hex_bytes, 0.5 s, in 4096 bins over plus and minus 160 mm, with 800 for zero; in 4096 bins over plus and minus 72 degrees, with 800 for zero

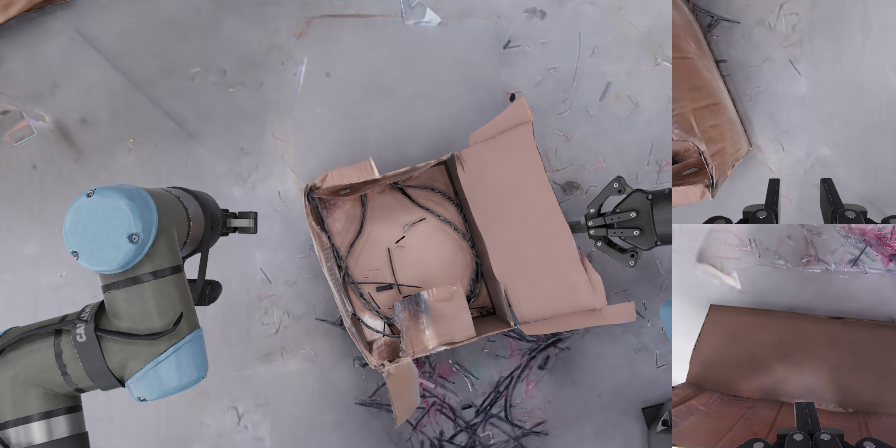R 264 904 10, -82 57 -10, 24 17 -95, 0. L -221 810 16, 5 100 2, -100 5 1, 29. Camera 1062, -8 100 2, 100 8 0

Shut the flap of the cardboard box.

36E7B58D478D9D57F8FF9800800800800800800A9B
